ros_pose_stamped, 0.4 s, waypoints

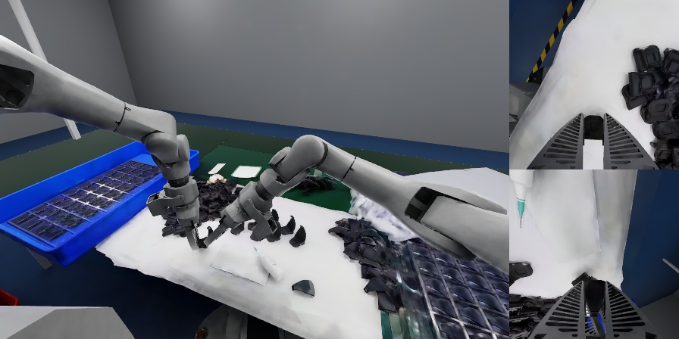R 202 154 82, 4 64 -77, -84 44 31, 34. L 233 222 32, 0 -5 -100, 98 20 -1, 33. Base. Camera -236 26 585, 86 0 -51, 0 -100 0
right_pose: {position: {x: 0.2020, y: 0.1540, z: 0.0816}, orientation: {x: -0.447, y: 0.828, z: 0.287, w: 0.181}}
right_gripper: {position: 0.0336}
left_pose: {position: {x: 0.2332, y: 0.2216, z: 0.0316}, orientation: {x: 0.631, y: 0.776, z: -0.021, w: 0.015}}
left_gripper: {position: 0.0330}
base: {forward: 0.0000, left: 0.0000, turn_left: 0.000}

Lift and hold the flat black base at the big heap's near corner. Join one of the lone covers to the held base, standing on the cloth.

right_pose: {position: {x: 0.2215, y: 0.1686, z: 0.0751}, orientation: {x: -0.517, y: 0.786, z: 0.260, w: 0.215}}
right_gripper: {position: 0.0000}
left_pose: {position: {x: 0.2315, y: 0.2242, z: 0.0275}, orientation: {x: 0.697, y: 0.716, z: -0.021, w: 0.017}}
left_gripper: {position: 0.0000}
base: {forward: 0.0000, left: -0.0003, turn_left: 0.000}
